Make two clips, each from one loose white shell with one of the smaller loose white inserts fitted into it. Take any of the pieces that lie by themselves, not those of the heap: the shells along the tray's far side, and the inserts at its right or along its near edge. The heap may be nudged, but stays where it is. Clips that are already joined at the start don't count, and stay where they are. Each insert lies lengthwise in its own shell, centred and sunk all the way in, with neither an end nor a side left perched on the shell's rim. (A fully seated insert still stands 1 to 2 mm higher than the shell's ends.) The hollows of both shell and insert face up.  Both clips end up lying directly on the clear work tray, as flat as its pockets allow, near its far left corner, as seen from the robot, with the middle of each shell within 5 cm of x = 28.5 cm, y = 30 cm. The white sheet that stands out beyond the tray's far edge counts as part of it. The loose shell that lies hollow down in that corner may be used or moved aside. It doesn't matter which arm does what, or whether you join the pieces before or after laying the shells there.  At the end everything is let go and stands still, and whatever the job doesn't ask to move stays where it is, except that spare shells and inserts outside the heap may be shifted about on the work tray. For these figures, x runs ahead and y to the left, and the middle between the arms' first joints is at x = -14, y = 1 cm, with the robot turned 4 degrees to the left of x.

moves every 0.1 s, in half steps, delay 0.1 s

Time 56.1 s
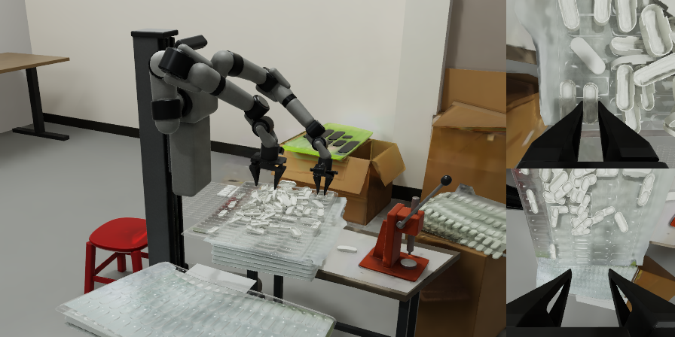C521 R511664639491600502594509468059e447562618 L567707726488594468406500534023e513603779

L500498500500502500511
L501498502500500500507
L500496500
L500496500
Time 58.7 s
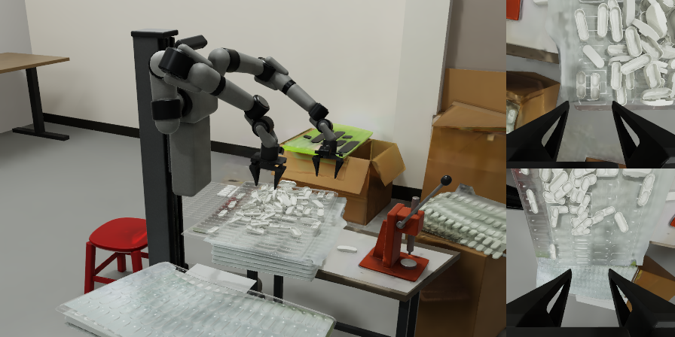C521 R511664639491600502594509468059e447562618 L571689729488594468406500534069e510593782

hold
hold
hold
hold
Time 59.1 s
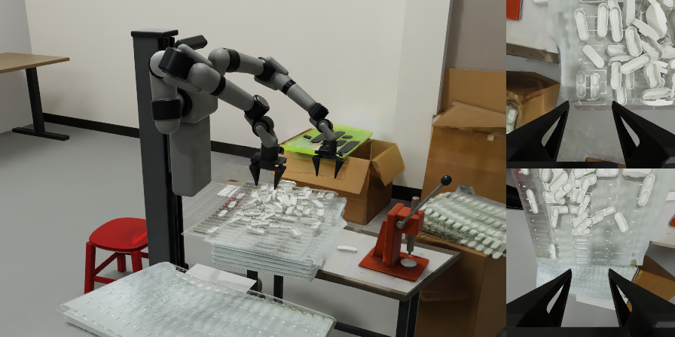C521 R511664639491600502594509468059e447562618 L571689729488594468406500534069e510593782

done
